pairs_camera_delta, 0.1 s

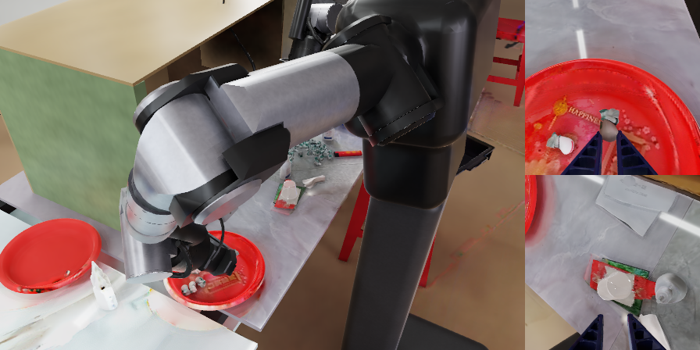R 64 -97 1109, -30 94 15, 1 -15 99, 20. L -68 164 910, 40 23 89, 77 43 -46, 13. Camera 747, 0 -79 -62

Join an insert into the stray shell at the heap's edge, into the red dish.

R: position x=+1 y=-3 z=+4 rotation rx=-0.4 ry=+2.8 rz=+1.0 grip=-1 | L: position x=-5 y=+14 z=+1 rotation rx=-2.5 ry=+1.0 rz=-0.5 grip=-13
